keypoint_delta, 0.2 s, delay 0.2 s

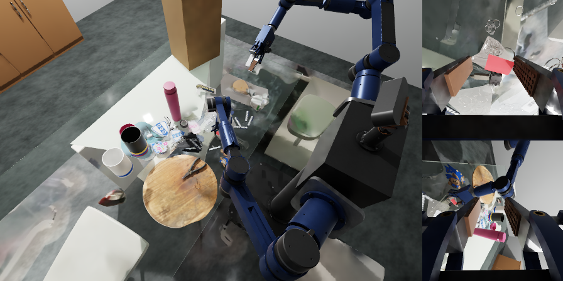R 181 668 787, -49 48 -73, -45 -86 -26, 35. L 58 1054 658, -5 99 12, -99 -6 9, 57. Camera 1066, 0 86 50, 100 0 0

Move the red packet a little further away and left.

R500500500502504502498496499 L501499500509501499493500501
